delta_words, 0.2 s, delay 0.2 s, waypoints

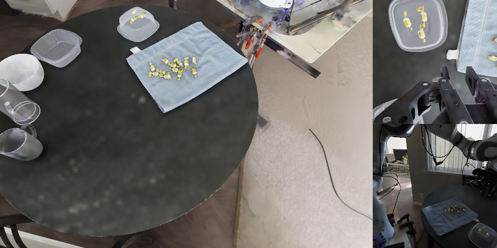R -211 413 787, 0 100 -1, 67 0 -74, 29. Camera 695, 0 89 45, 100 0 0

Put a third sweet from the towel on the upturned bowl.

R right 5 up 4 cw 1 close 1
